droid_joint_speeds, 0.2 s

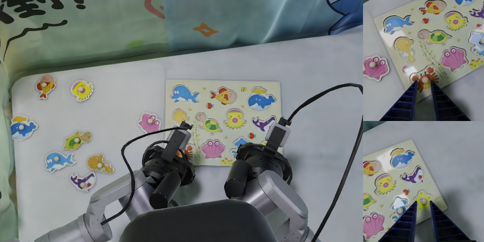R joints 3 -23 32 -129 21 92 -23, 293 -247 59, 51 -34 -79, -55 -83 0, 25. L joints -26 23 -59 -109 5 68 53, 320 -39 34, 48 -36 -80, -60 -80 0, 26. Camera 123 -13 1134, 24 -4 -97, -15 -99 0

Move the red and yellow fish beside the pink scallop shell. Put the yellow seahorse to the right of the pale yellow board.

[-0.06, -0.02, 0.27, 0.00, 0.03, -0.10, -0.17, 0.75, 0.01, 0.22, 0.21, -0.25, 0.13, 0.10, -0.04, 0.75]
